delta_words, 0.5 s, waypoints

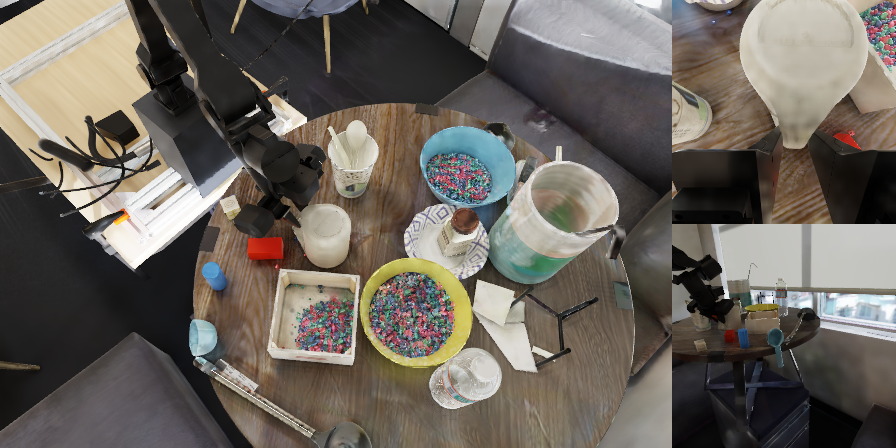R -57 685 363, 40 88 -26, -54 -1 -84, 17. Camera 744, 1 89 45, 100 -1 0

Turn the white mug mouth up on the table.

R left 1 away 1 tipnear 2 tipright 3 open 15
